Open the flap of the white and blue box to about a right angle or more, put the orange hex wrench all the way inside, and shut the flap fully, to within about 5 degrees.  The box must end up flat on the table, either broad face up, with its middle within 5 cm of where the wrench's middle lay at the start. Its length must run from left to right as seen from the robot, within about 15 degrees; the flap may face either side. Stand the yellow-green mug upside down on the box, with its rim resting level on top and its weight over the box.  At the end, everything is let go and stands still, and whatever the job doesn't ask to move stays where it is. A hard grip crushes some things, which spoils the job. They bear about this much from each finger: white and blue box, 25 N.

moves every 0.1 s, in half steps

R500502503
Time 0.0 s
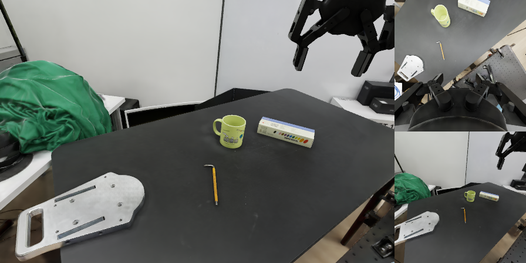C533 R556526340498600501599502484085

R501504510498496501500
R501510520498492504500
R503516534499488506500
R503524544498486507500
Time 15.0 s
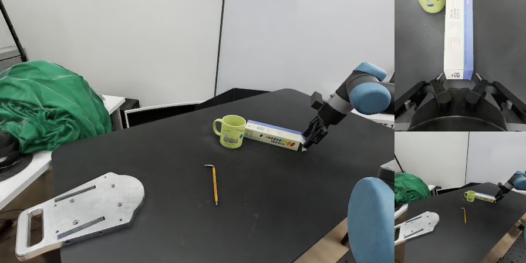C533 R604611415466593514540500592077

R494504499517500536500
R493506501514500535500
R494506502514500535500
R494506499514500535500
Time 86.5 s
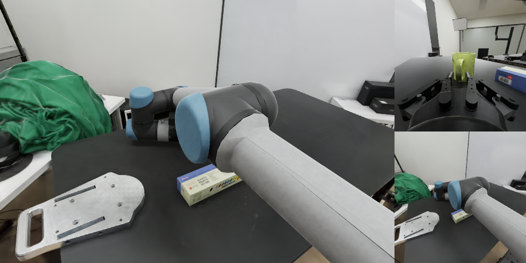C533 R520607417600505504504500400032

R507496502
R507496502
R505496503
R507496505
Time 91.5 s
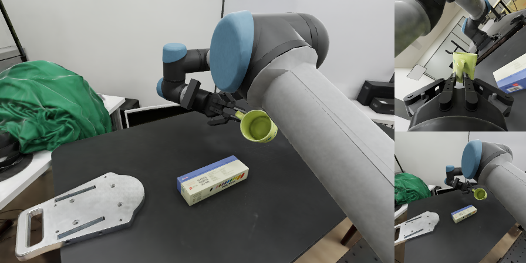C533 R537575393582505444465583456016

R504500458541536465490
R500500456542540463490
R498500457539540460490
R494500458538540455490
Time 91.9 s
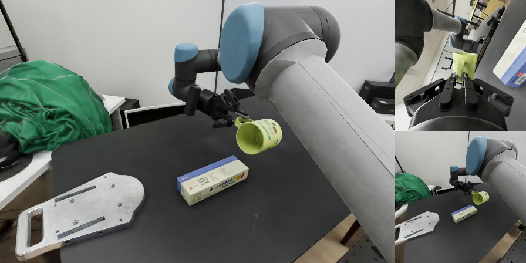C533 R537574385568503426480597486016

R491500461536540452490
R488500463536542449490
R483500464532542448490
R482500468529542444490
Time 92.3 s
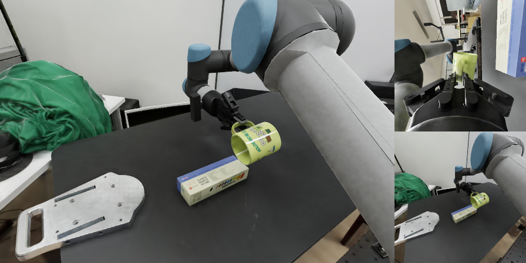C533 R534574378547502412512599509016

R477500472524540441490
R478498477521540441490
R476498481515540440490
R474498485513540440490
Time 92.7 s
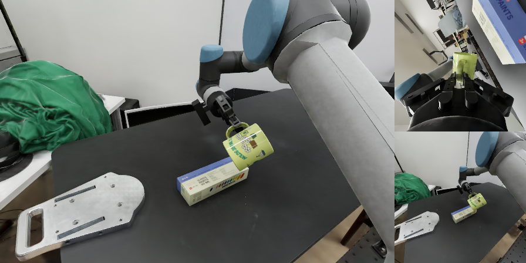C533 R530574374524500403550586513016

R473500489510538440490
R472500492505536441490
R473498496502536443490
R474498501499534446490
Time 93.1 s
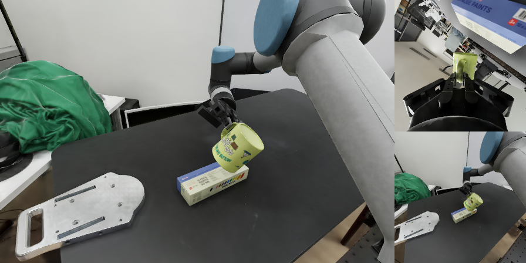C533 R525573373501499400579561500016

R475498505498532447490
R477500506495530450490
R478500508492528452490
R481500508491526458490
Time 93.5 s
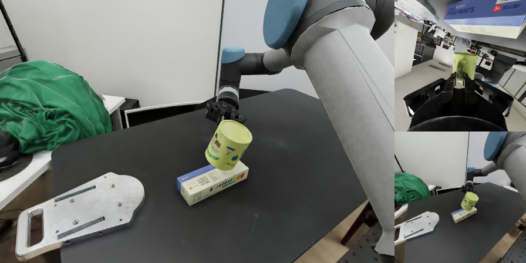C533 R521573374483498402592534483016

R482502510491524461490
R484500508490522466490
R485502510491518471490
R489500509492514475490
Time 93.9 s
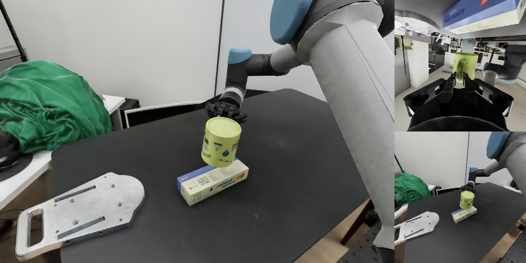C533 R518573376470497405594513470016

R491502508493512480490
R494500505494510487490
R497502503496506493490
hold
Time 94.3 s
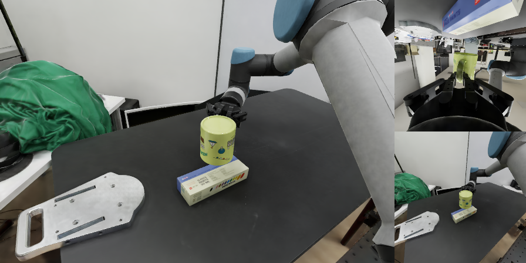C533 R517573377465497407593504464016

hold
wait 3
R500512503
R499524506501500502490
R501534507
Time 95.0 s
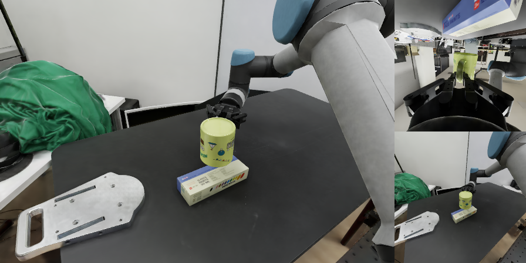C533 R517575377464497407593504464016

R501536507500502503490
R501536507
R501534507500502503490
R502528506
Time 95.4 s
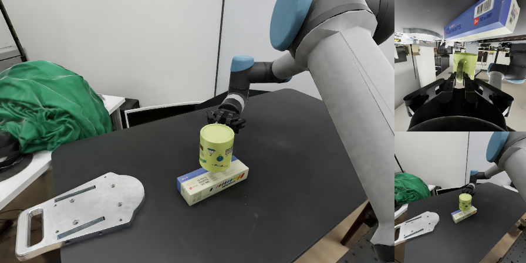C533 R518580379464497407593506463016

R502528506
R502526506501500502490
R499528506
R501524504
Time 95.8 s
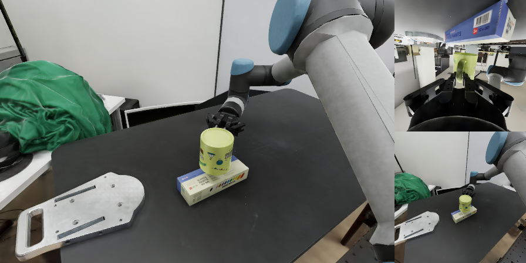C533 R518583379463498407593507463016

R501524504
R501520504
R500520503500500503490
R500518503
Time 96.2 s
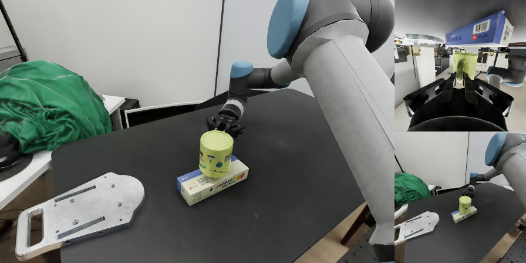C533 R518586380463498407593508463016

R500518503
R500516503
R501516502
R501514502
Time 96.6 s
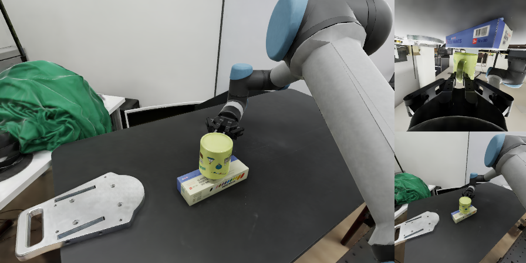C533 R518588380463498407593508463016

R501514502
R501514502
R500514500
R500512500
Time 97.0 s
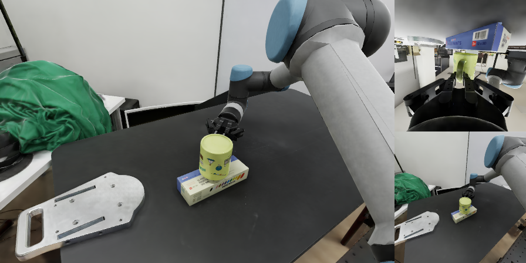C533 R518589380463498407593508463016

R500512500
R500512500
R500512500
R500512500
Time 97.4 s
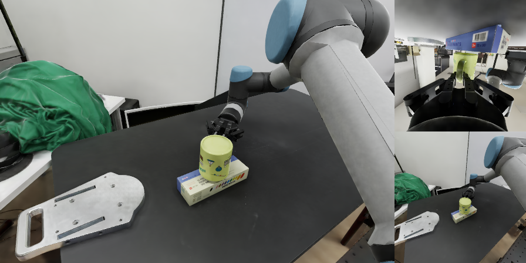C533 R518589380463498407593508463016

R500512500
R500514500
R500514500
R498514501
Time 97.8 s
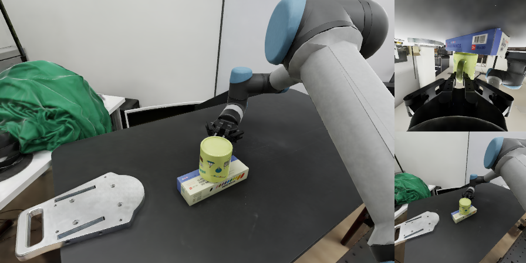C533 R518591380463498407593508463016

R498510501
R500508500500500500534
R500506500500500500534
R500506500500500500534
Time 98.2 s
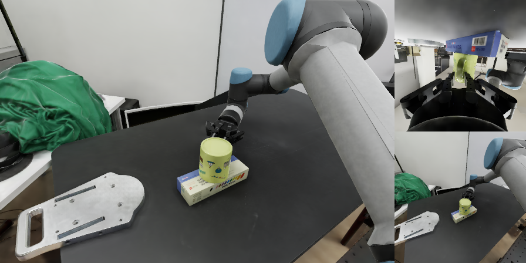C533 R518591381463498407593508463032

R500504500498500501525
R500502500498500501512
hold
hold
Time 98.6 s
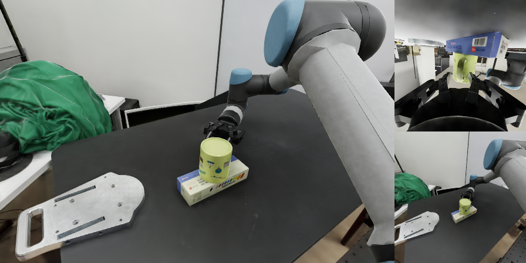C533 R518592381463497407593509463050

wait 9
R506474516
R517414551
R530356577
R529358569
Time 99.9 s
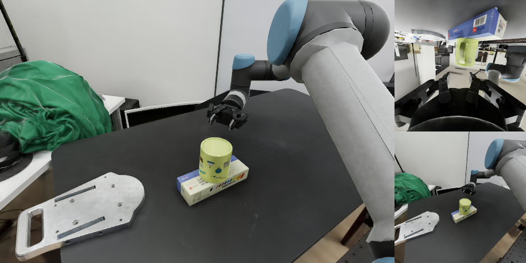C533 R521576389463496407593508463050

R518418534
R506472511
R503494500
R501492502
R501494502
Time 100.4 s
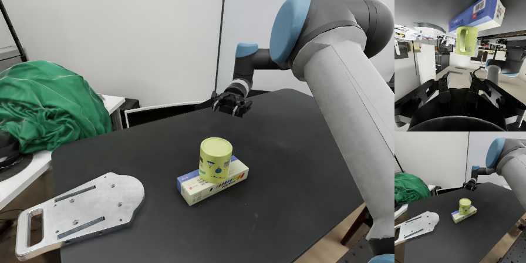C533 R522570392463496407593508463050

R501494502
R502496499
hold
hold
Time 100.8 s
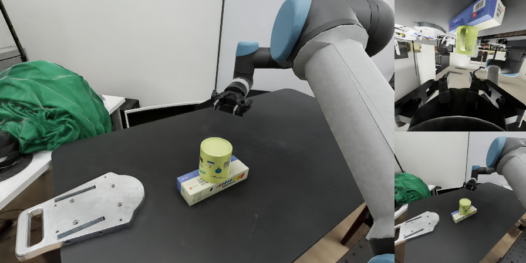C533 R523569392463497407593509463050

hold
hold
hold
hold
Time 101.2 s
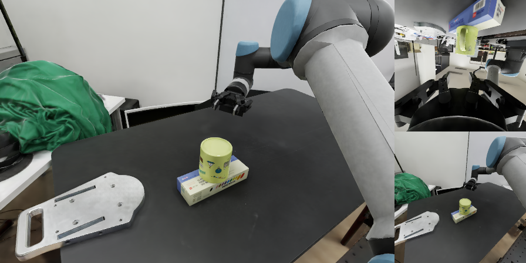C533 R523569392463497407593509463050

hold
hold
hold
hold
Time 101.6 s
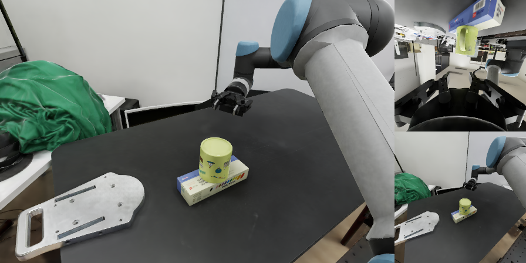C533 R523569392463497407593509463050

hold
hold
hold
hold
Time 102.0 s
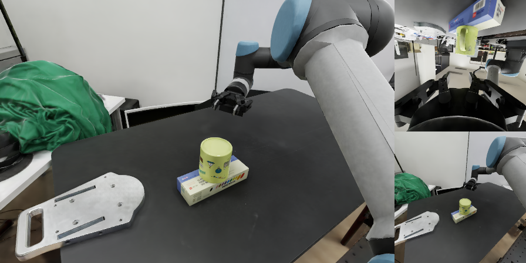C533 R523569392463497407593509463050

done
